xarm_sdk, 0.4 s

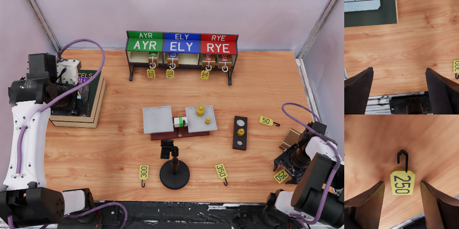R 148 -377 14, 4 -7 -100, -81 -59 1, 53. L 268 329 247, 51 -5 -86, -12 -99 -1, 74. Camera -164 16 965, 50 1 -86, 2 -100 0
right.set_servo_cartesian([147.9, -376.8, 13.7, 179.5, -4.7, -53.9])
right.set_gripper_position(493)
left.set_servo_cartesian([267.7, 329.3, 247.4, -179.6, -30.6, -6.8])
left.set_gripper_position(687)

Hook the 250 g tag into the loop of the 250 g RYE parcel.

right.set_servo_cartesian([150.0, -378.5, 7.7, 179.8, -5.4, -53.6])
right.set_gripper_position(180)
left.set_servo_cartesian([267.5, 329.2, 247.3, -179.6, -30.5, -6.8])
left.set_gripper_position(686)
